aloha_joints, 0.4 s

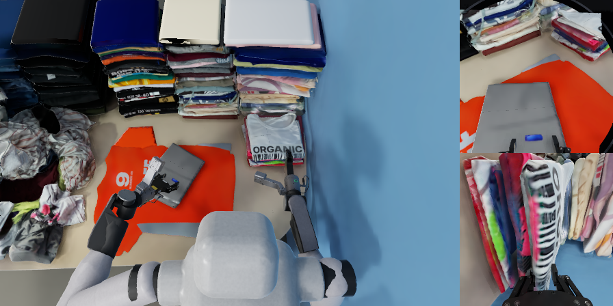R joints -13 12 -8 -108 -82 15 26, 502 -232 107, 93 -8 -37, 37 -3 93, 24. L joints 21 55 0 -114 -36 36 -21, 404 261 87, 58 -41 -71, -57 -82 0, 59. Camera -32 32 1252, 43 -2 -90, -2 -100 1
[0.362, 0.952, 0.002, -1.982, -0.626, 0.630, -0.364, 0.84, -0.225, 0.205, -0.132, -1.880, -1.432, 0.269, 0.445, 0.34]

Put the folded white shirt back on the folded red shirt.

[0.362, 0.952, 0.002, -1.982, -0.626, 0.630, -0.364, 0.85, -0.224, 0.202, -0.136, -1.865, -1.432, 0.268, 0.433, 0.00]
